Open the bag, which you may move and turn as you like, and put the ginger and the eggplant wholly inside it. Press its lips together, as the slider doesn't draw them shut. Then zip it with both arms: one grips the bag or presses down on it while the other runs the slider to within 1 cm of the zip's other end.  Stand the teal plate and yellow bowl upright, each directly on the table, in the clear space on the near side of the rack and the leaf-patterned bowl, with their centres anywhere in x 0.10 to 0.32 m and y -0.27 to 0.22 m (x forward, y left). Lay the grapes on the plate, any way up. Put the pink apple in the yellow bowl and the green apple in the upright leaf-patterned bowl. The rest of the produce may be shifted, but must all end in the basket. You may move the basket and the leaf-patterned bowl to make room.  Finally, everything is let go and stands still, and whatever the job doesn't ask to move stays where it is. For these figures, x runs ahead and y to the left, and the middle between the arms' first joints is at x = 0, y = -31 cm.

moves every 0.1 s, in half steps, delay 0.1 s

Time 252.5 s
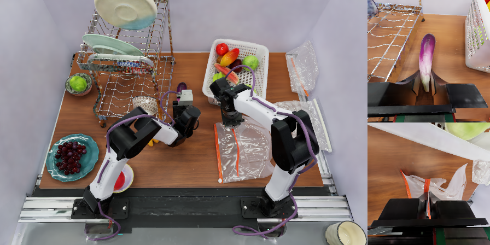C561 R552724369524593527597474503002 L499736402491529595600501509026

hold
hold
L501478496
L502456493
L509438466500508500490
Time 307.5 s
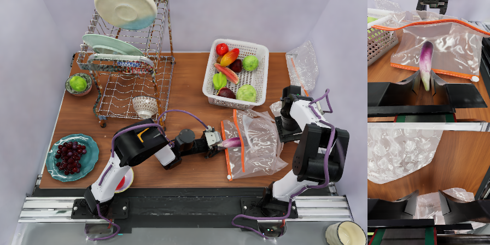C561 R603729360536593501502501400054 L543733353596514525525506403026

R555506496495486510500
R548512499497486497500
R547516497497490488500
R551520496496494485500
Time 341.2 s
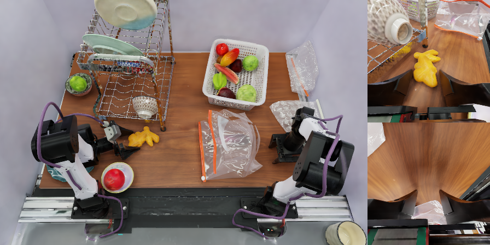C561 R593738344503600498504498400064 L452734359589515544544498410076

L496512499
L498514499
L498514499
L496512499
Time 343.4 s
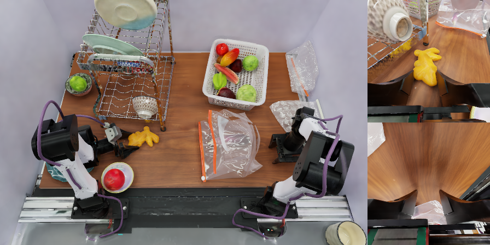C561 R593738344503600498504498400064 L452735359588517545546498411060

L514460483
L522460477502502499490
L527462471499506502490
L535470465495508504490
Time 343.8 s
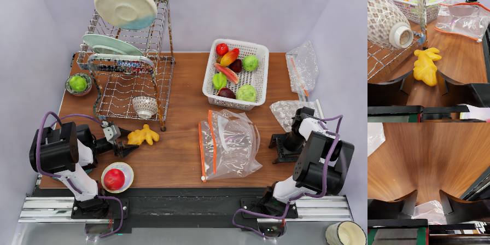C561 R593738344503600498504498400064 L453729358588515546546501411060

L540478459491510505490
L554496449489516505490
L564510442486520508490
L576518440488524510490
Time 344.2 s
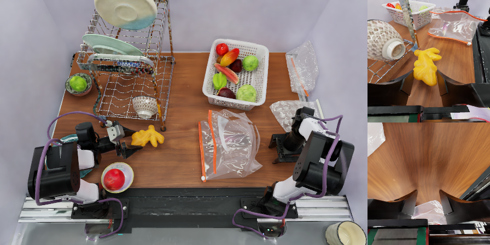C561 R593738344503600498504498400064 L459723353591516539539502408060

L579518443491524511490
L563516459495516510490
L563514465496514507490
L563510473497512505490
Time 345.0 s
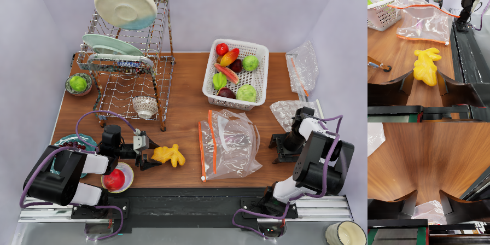C561 R593738344503600498504498400064 L480726339596524513514496401060

L540496501506504498490
L533492507508502498490
L531486512512500497490
L531484514512500497490
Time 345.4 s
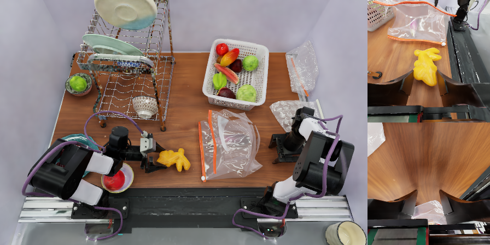C561 R593738344503600498504498400064 L485728336596525508510494401060

L530482516512500497490
L528482517512500497490
L528482517512500497490
L525484515512500497490
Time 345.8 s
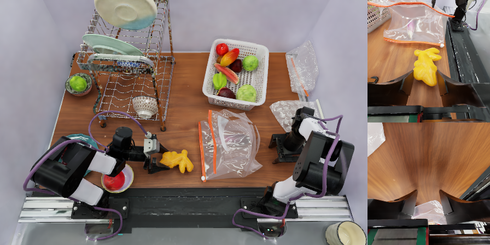C561 R593738344503600498504498400064 L488728335597526505507494400060

L522484517512498497490
L516484520511496495490
L514484521511496495490
L512484519511496495490
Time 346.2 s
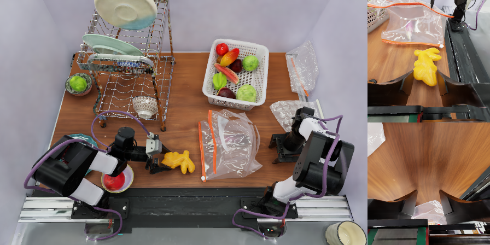C561 R593738344503600498504498400064 L490728334597526504506494400060

L512484519511498495490
L511482518511498495490
L511484516512498497490
L508488512508498498490
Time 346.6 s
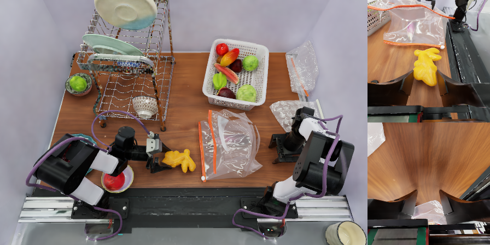C561 R593738344503600498504498400064 L490727335597525505507496400060

L504492507506498498490
L502494506
hold
hold
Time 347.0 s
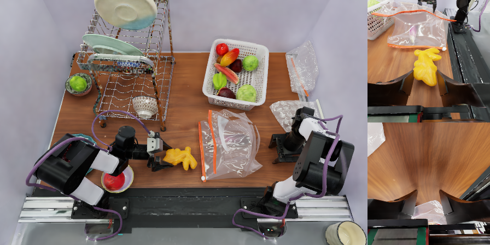C561 R593738344503600498504498400064 L491726337597524507508499400060

hold
hold
L520502498
L544504500499502502490
L561506503499502504490
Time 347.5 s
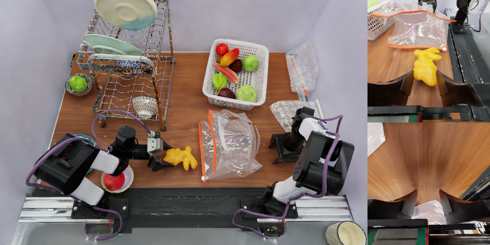C561 R593738344503600498504498400064 L493726336597524507507499400060

L567508509500498506490
L562508513500494506490
L560510514500492506490
L554512515499492504490
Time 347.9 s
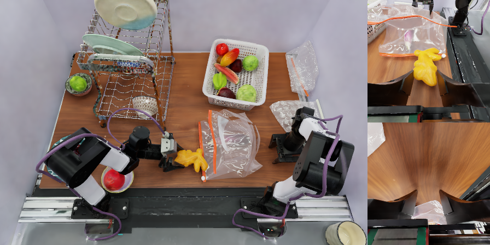C561 R593738344503600498504498400064 L505727336596526503503499400060

L553512516499492504490
L553510516499492502490
L552508514501494502490
L554508513500494500490
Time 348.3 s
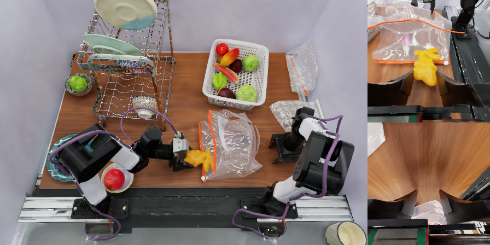C561 R593738344503600498504498400064 L513728337596528504504499400060

L551510512
L547510511
L545510512501494496490
L543508510502496493490
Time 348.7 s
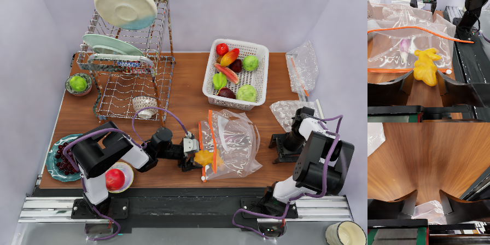C561 R593738344503600498504498400064 L520730337596529504505499400060

L543508512502496491490
L543506510502496491490
L545502510503496489490
L542502509503496489490
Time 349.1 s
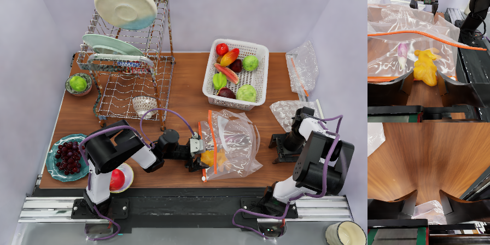C561 R593738344503600498504498400064 L527732338596527505506498400060

L540504507503496489490
L527502507502498491490
L525502507502498493490
L523504506502498493490
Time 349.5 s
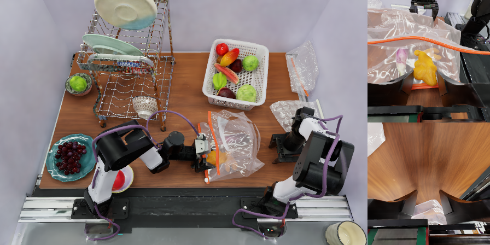C561 R593738344503600498504498400064 L532733338597522505506498400060

L523504506502498493490
L515506502
L513504502
L515504502
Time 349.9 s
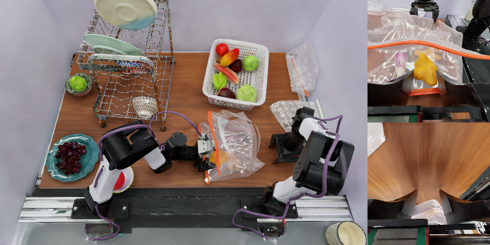C561 R593738344503600498504498400064 L535733339598520506506499400060

L520506503501498496490
L515506502
L511508501
L507506502
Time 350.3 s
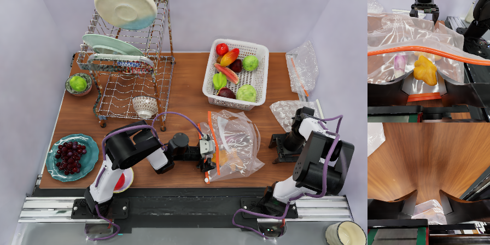C561 R593738344503600498504498400064 L538733339598518506506499400060

L507506502
L505506503
L502506501
L501506502
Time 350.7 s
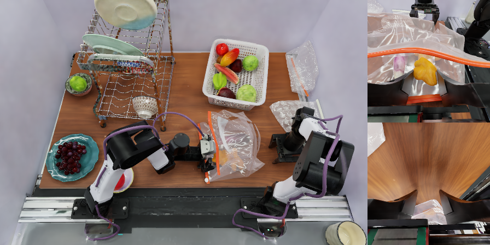C561 R593738344503600498504498400064 L538733339598518506506499400060

L501506502
L501506502
L501504502
hold
hold
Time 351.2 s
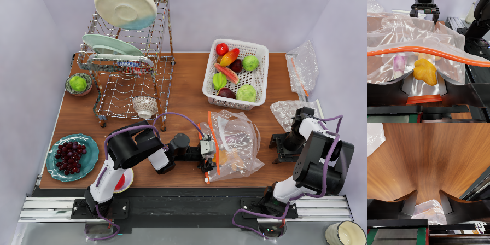C561 R593738344503600498504498400064 L539734339598518506506499400060

hold
R496500499 L504504501
R489500499 L511504503
R489500499 L511504503
R485500498 L511504503
R479498498 L511506501
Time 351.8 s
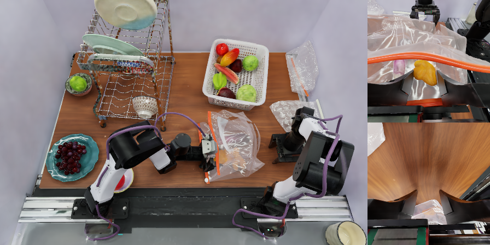C561 R593738344503600498504498400064 L540734339598517506506500400060

R480498497 L509506502
R484498496 L504508501
R491498496 L499508498
R493498496 L499508496
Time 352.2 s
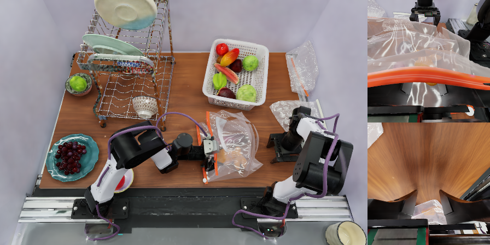C561 R591738344503600498504498400064 L542734340598516507507500400060

R493498498 L499506498
R493498498 L499506496
R495498497 L499506498
R495498497 L499504498
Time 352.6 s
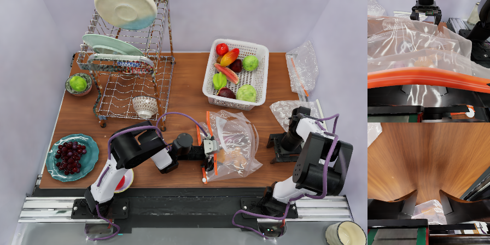C561 R591738344503600499504499400064 L542734340598517507507500400060

R496500499
hold
hold
hold
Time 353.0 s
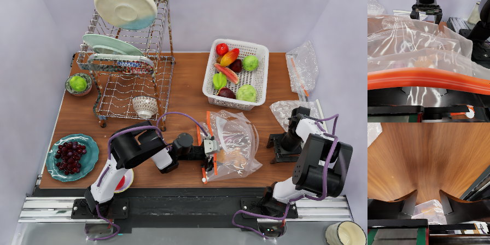C561 R591738344504600499503499400064 L542734340598518507508499400060

hold
L499500498500500500514
hold
hold
L499498498499502498491
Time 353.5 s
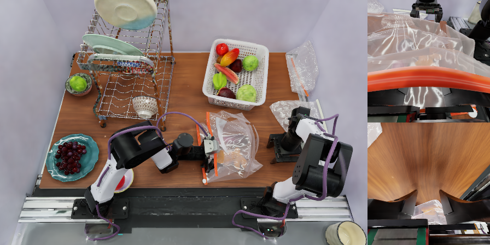C561 R591738344504600499503499400064 L541735340598519507508499400071

L501494498501502498489
L501494498501502498491
L501496498
L499496498
